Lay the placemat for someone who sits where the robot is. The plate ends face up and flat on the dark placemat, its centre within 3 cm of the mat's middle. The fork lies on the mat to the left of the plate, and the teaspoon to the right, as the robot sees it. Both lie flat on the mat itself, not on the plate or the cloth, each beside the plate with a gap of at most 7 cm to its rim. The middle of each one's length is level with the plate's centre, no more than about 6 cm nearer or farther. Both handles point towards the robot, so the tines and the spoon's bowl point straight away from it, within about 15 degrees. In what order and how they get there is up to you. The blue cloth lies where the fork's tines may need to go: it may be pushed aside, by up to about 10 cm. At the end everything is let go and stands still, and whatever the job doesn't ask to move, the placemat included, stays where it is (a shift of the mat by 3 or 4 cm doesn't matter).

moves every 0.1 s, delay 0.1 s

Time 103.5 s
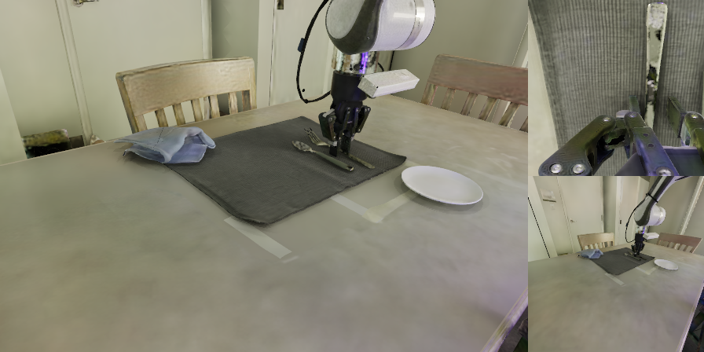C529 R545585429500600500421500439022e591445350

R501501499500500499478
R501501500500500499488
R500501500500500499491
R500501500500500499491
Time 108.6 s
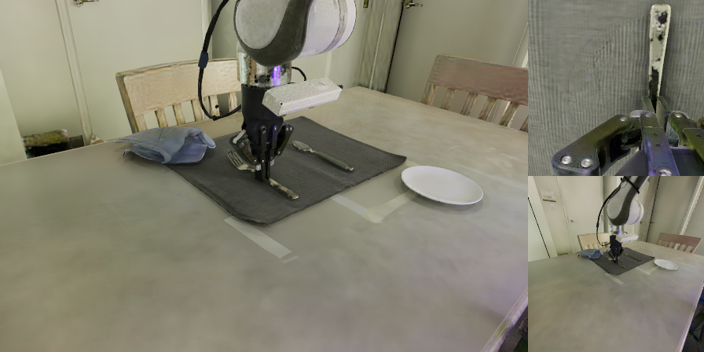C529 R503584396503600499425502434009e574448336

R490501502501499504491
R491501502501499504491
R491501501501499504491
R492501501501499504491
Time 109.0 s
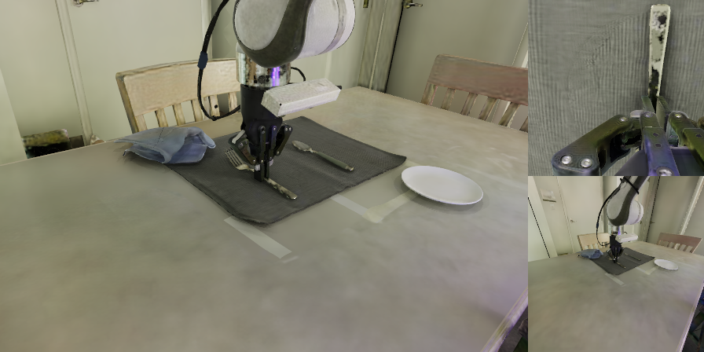C529 R502584396503600499425502434009e574448336

R492500501501499504491
R492500501501499504491
R493500501501499503491
R495500500
R497500500
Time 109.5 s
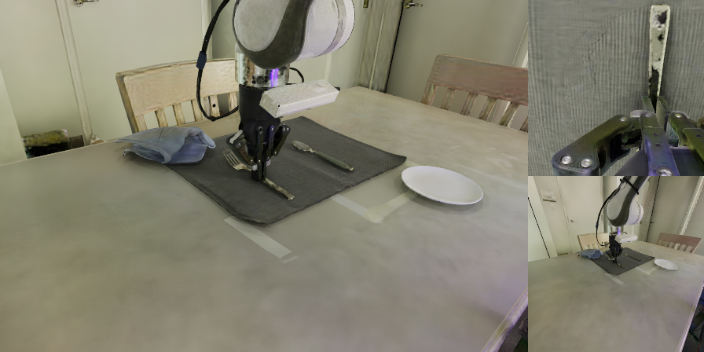C529 R501584397501600500425501434009e574448336

hold
hold
hold
hold
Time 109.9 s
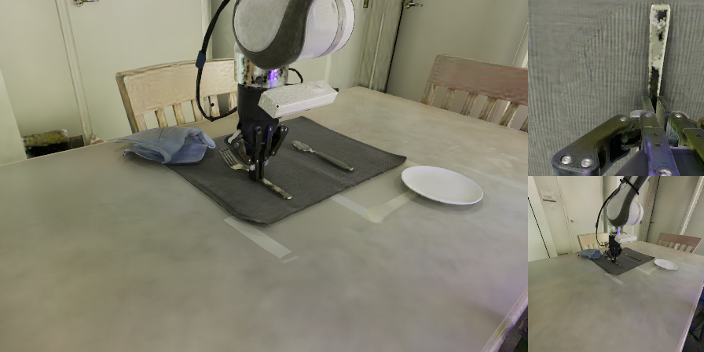C529 R500584397500600500425500434009e574448337

hold
R502500500499500500521
R502500500499500500521
R502500500499500500520
R501500498499500500511
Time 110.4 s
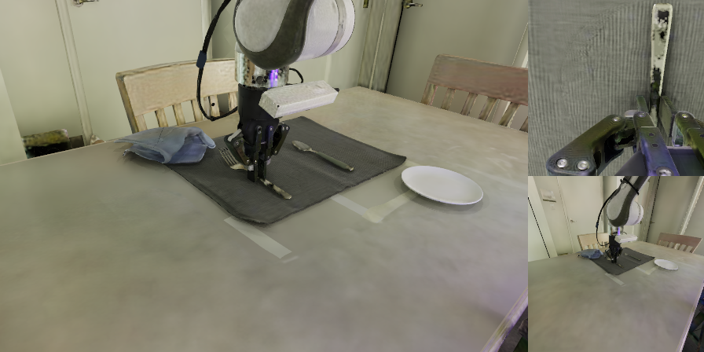C529 R500584397500600500425500434023e574448337

R500500497
R500499497
R500499497
R500499497
R500499498
R500499498
R501499498
hold
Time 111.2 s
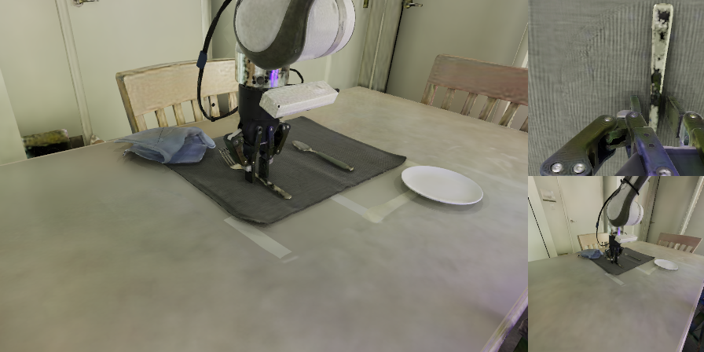C529 R500585397500600500425500434030e574448337

R501490499
R501480499
R501460499
R502441499
R521434510500499499500
R540435520
R564455534500498499506
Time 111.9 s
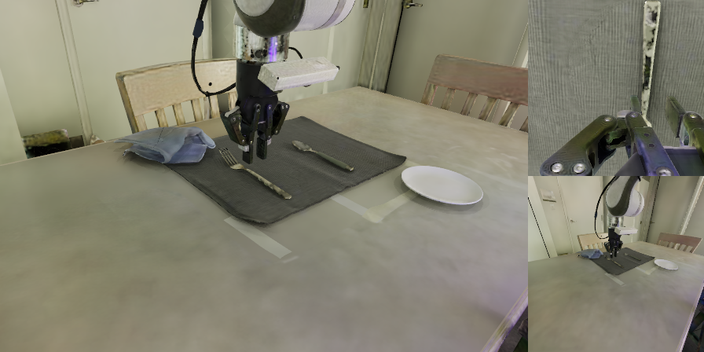C529 R500571399499600500426499433030e579442336

R580474543499499499506
R586494546499499499509
R584505545
R564517534500499500507
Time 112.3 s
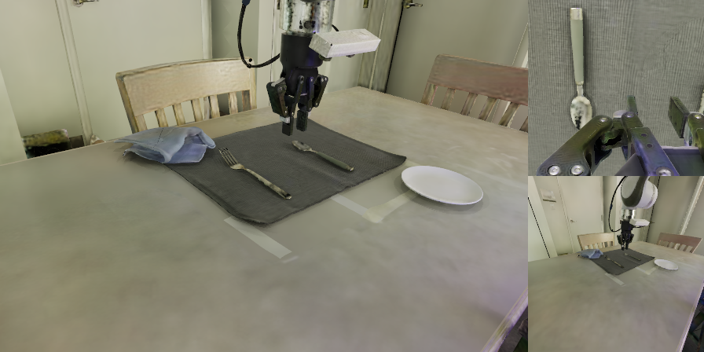C529 R524567414500600499427500432040e587436339

R544525525
R522526514
R507526508
R499517506
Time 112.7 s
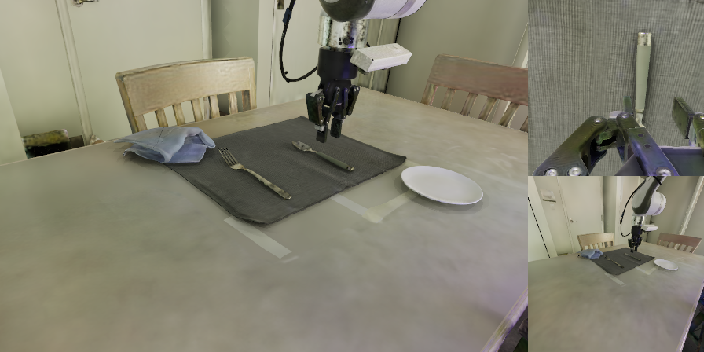C529 R536575419501600498427500431043e591437343

R497507506
R496500507
R495495507
R495495507
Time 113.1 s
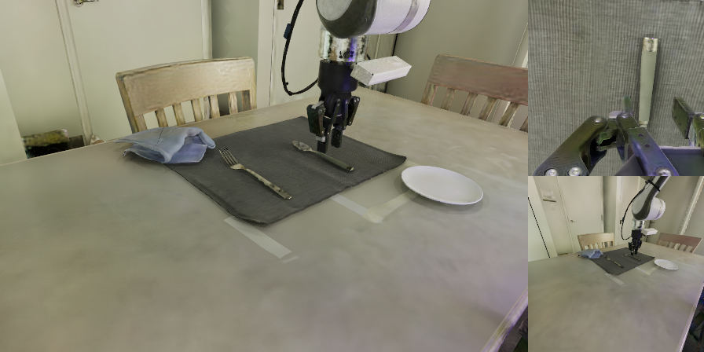C529 R536578418501600498428500431043e590439344

R495495507
R496495506
R498496505
R499498503
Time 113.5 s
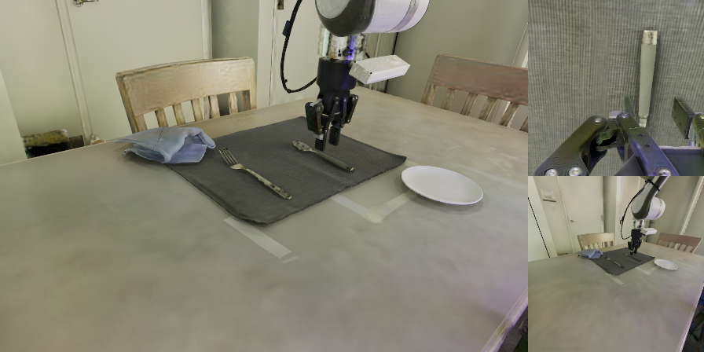C529 R535577420499600500427499431043e590439344

hold
hold
hold
hold
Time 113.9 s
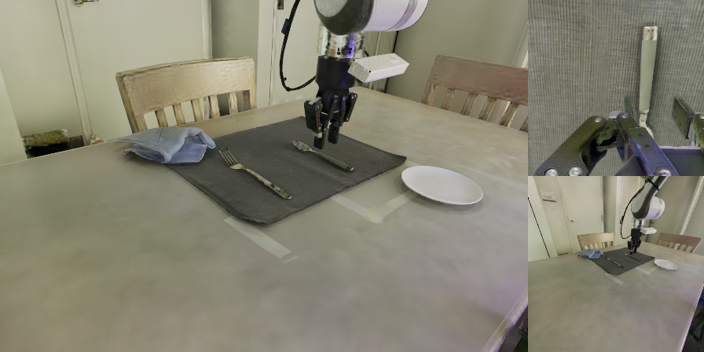C529 R535577420499600500427500431043e590439344

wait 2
R501503500
R500506500
R500508500
R499510501
R498512502
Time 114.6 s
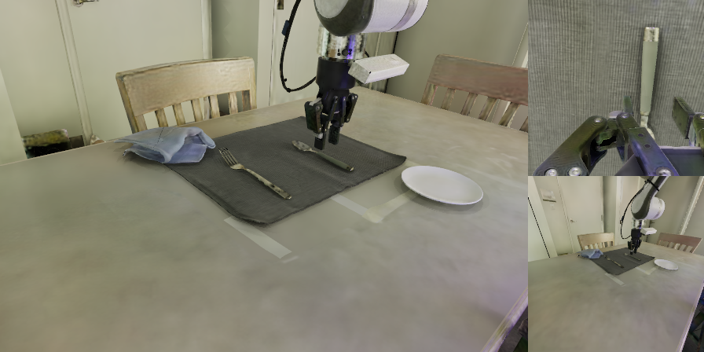C529 R535577420500600500427500431043e589440344

R497511503
R496511504
R495512504500499500500
R495511504
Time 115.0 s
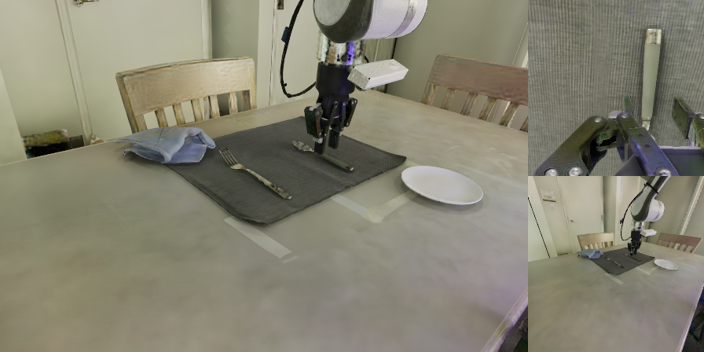C529 R535580420500600500427500431043e588441345

R495511504
R496512504
R496510504
R497511503
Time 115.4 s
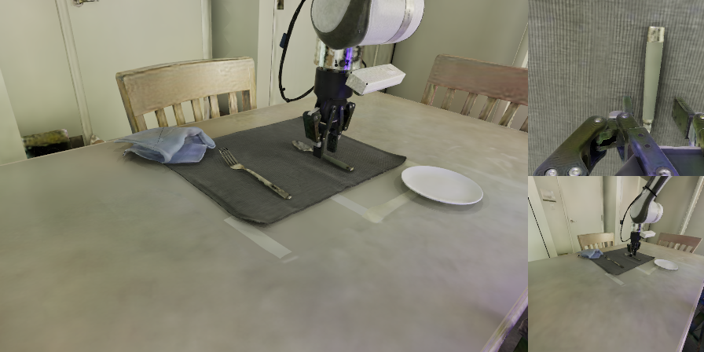C529 R535582421500600500428500431043e588443346

R497512503
R497510503
R497510503
R496511503
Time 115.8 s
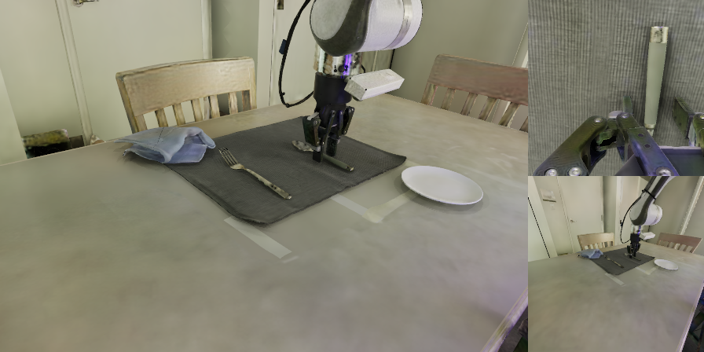C529 R535584421501600500428500431043e587444346

R496509503
R496510502
R500500500
hold
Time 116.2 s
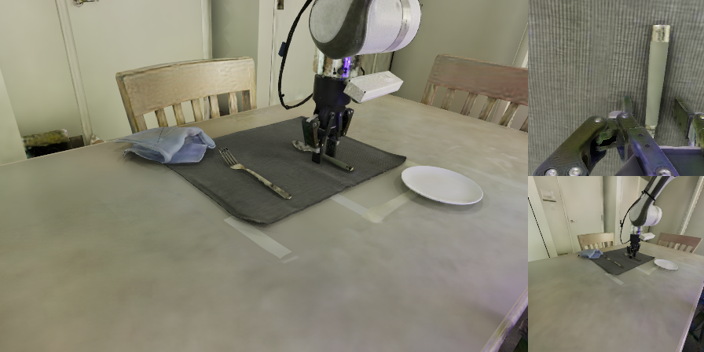C529 R535585421501600500428500431043e587444347

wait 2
R500499500500500500493
R500499500500500500493
R500499500500500500460
R501499499500500500464
R501500499500500500468
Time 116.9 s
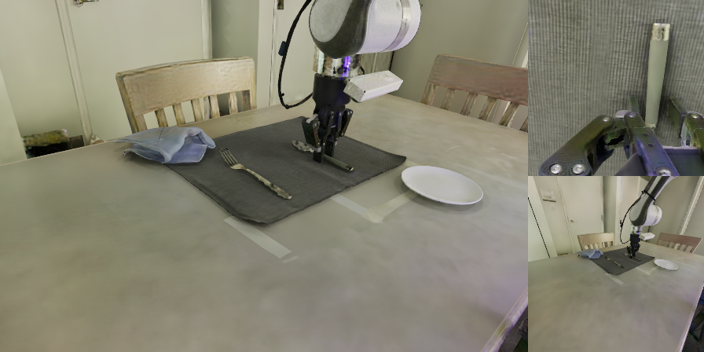C529 R535585421500600500428500431027e587444347

R501500499500500500477
R501500499500500500487
R501500499500500500489
R501500499500500500489
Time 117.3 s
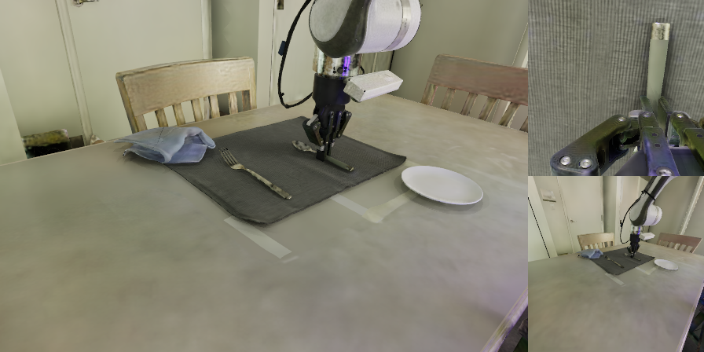C529 R535585421500600500428500431011e587444347

R501500499500500500489
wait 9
R500495499
R500489499
R500477502
R499465506500501499490
R499463523
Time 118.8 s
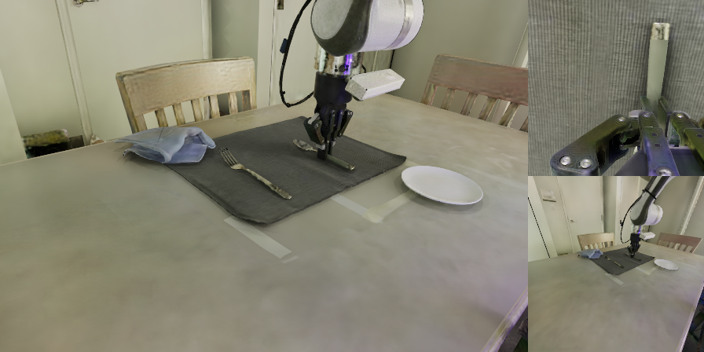C529 R534582422499600501428500431011e588443346

R500465538499502499490
R500479547498503498490
R500494551498503498490
R498510541498502498490
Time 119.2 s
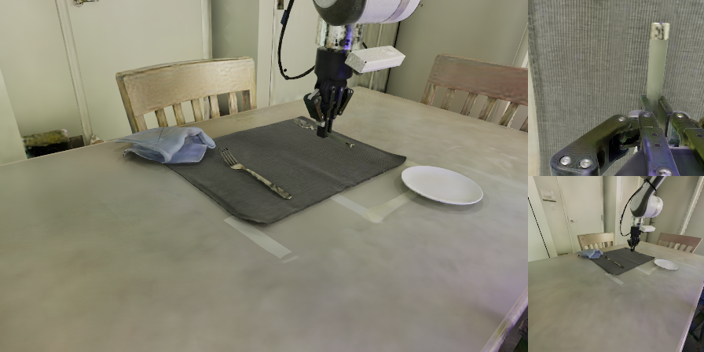C529 R535573431498600501425499434011e590443347

R495523531
R493527519
R492526511
R492519508
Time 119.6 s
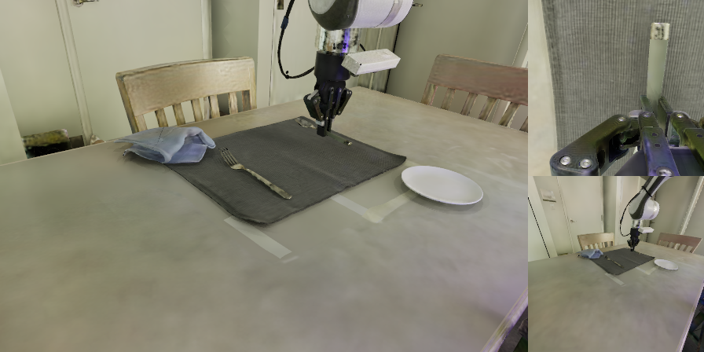C529 R536578436499600500424500435011e589448351

R492513508
R491509508
R491507508
R492508508
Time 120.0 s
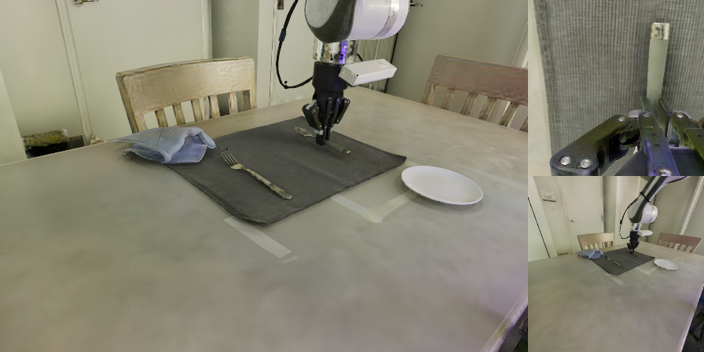C529 R536583437500600499424500435011e588451353

R492508508
R492507508
R492505508
R491503508
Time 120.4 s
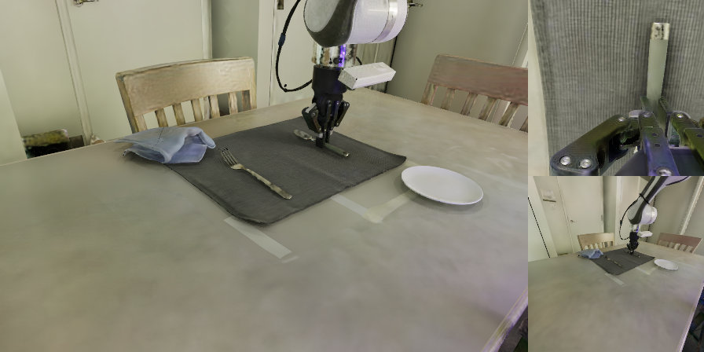C529 R536584436501600499424500434011e588452354

R491502508
R491501508
R492501508
R493502506
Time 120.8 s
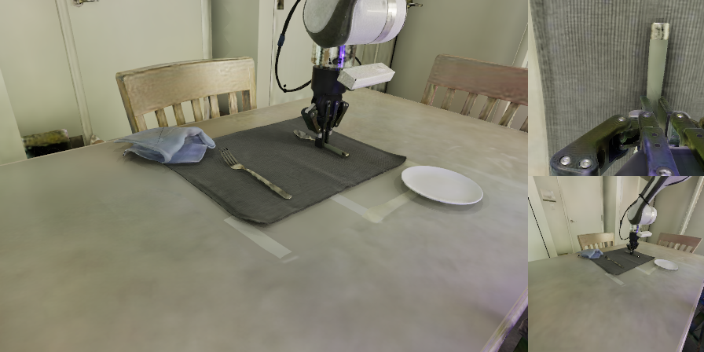C529 R536584437500600499425500434011e587453354

R495502504
R497502501
R498500499
R500500497
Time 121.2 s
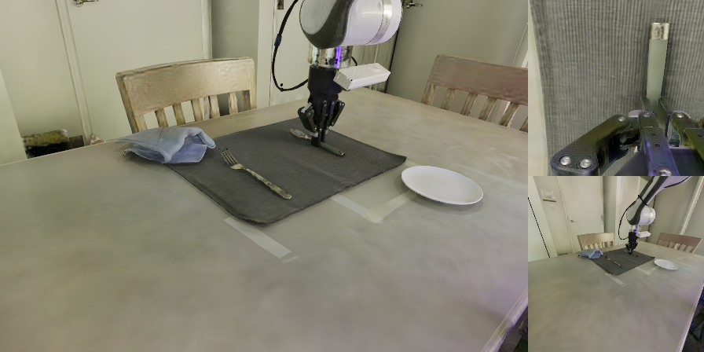C529 R534585439500600500425500434011e587454354

R501500497
R502500497
R503500498
R503500498
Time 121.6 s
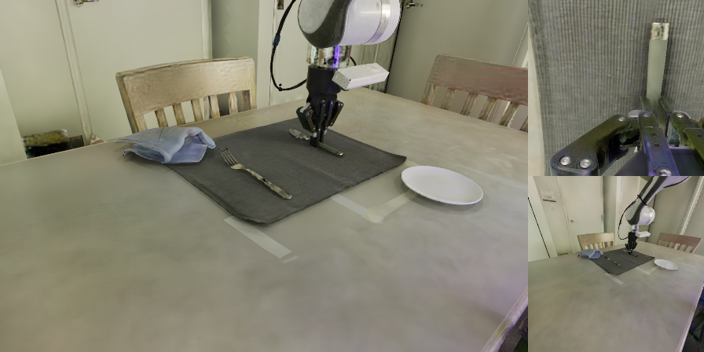C529 R533585439500600500425499434011e587455354

R503500498
R503500499
R503500499
R502500499
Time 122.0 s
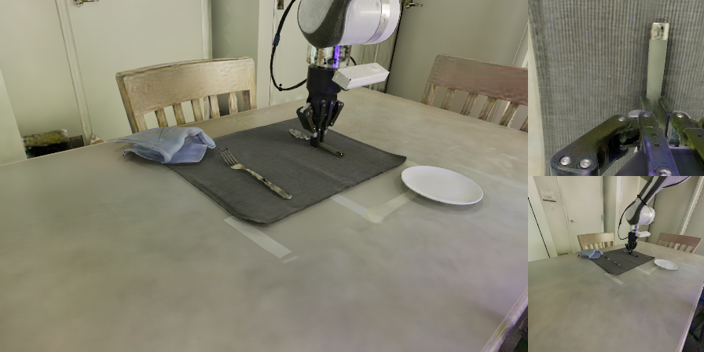C529 R534585439500600499425500434011e586455354

R502500499
R502500499
R502500499
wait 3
R501500498500500500518
R501500498500500500518
R500500499500500500518
R499500498500500500509
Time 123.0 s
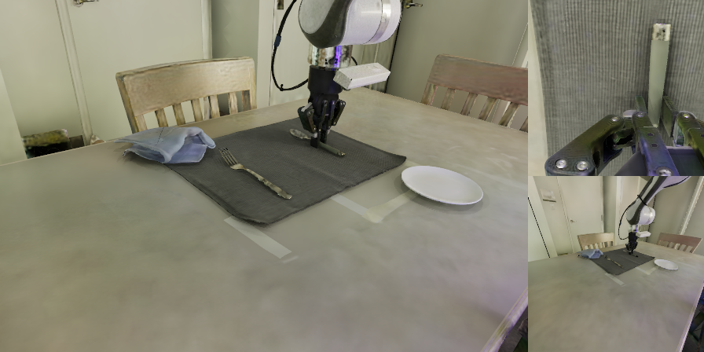C529 R534585439501600499425500434025e586455354

R497500498
R497499498
R497499498
R497499498
R498499499
hold
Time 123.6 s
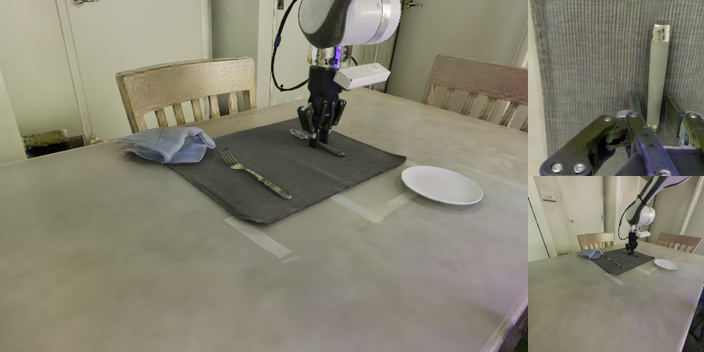C529 R534585439501600499425500434030e586454354

hold
R500490500
R500481500
R500462500498500503500
R500444501496501505500
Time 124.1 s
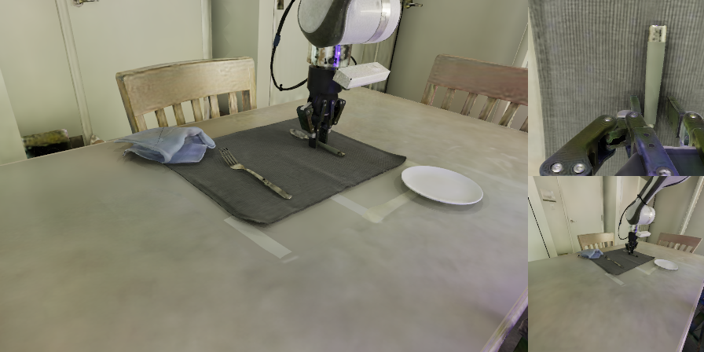C529 R534583438501600499425500434030e588452353

R514437494492501511500
R529437487488501516500
R553455477486501518500
R571472469486501518500
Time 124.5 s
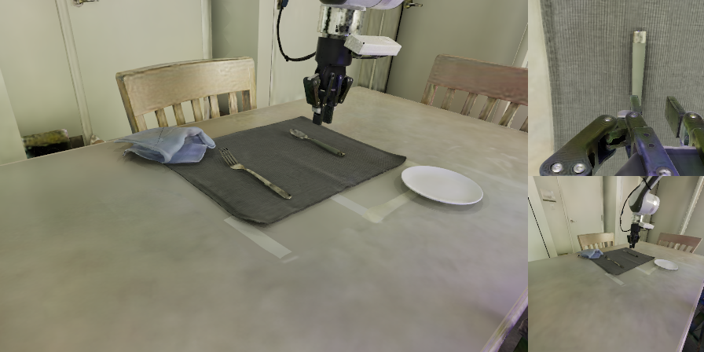C529 R538567436490599489425485436030e595443352

R579485462487501517500
R579492458488501517500
R576492456488501517500
R574491457489501518500
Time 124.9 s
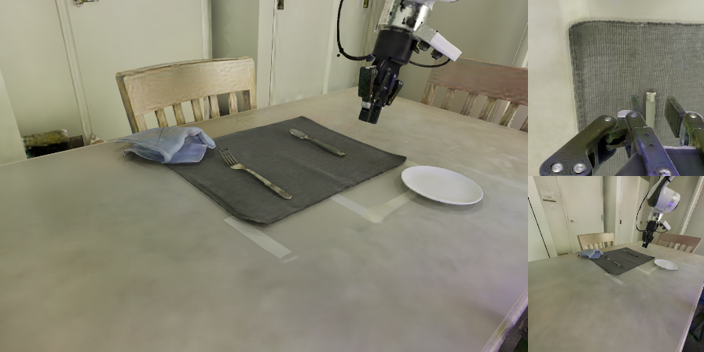C529 R559566427476594476427466440030e609435351

R574489460489501518500
R574489462490501518500
R571495465490501518500
R568502467490502518500
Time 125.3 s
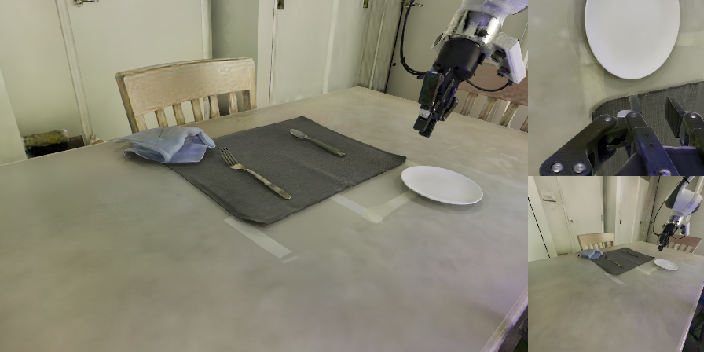C529 R585565412458583462436444448030e623430349

R549513477491502516500
R531522487491502514500
R512526498494501511500
R501527505496500508500
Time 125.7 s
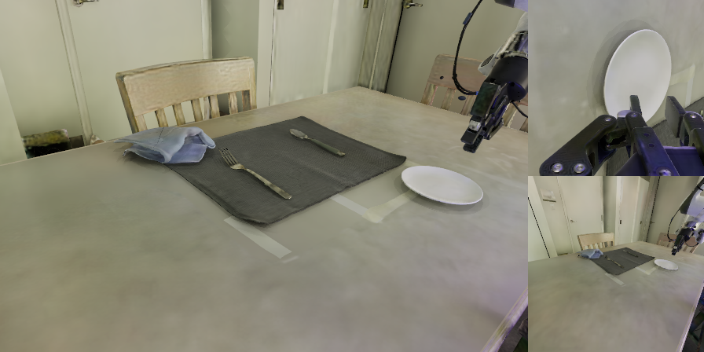C529 R599569402447571455443430456030e630432352

R498520511498500505500
R498511515500500503500
R500503516
R501499516
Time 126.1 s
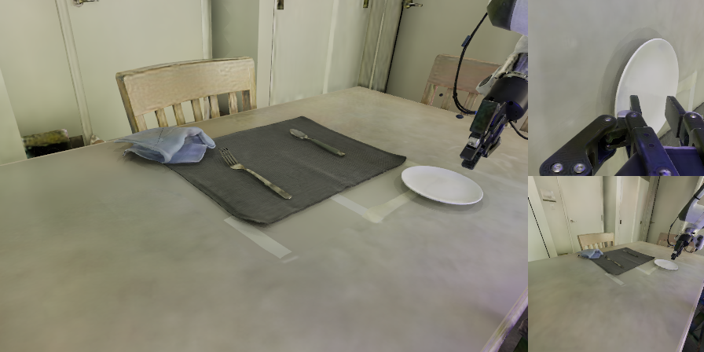C529 R598574401445569453446427458030e631436356

R501498515
R501499514
R501500512
R502502508
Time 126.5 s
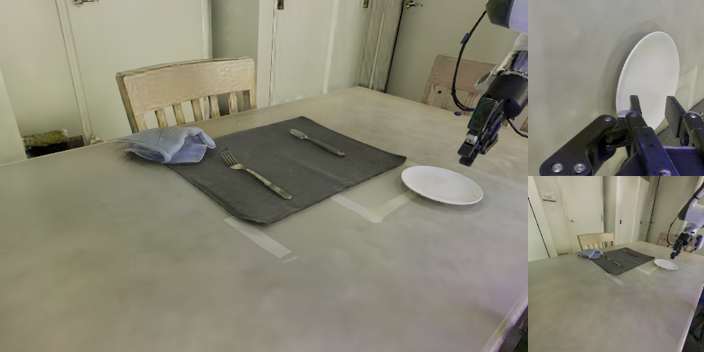C529 R598574404444569453446428457030e632437356

R502502504
R502502501
hold
hold
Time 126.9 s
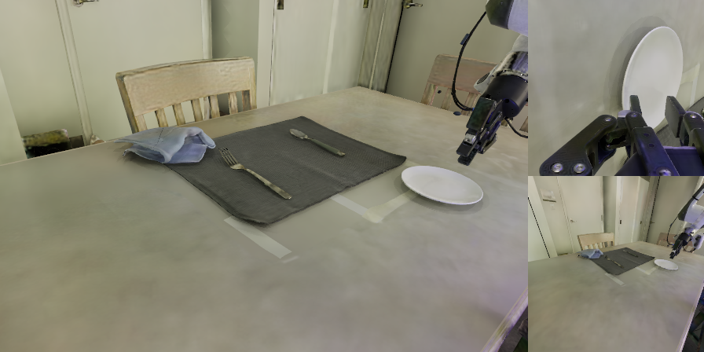C529 R598574405444568454447427457030e632438357

R498499499
R498498499
R499498499
hold
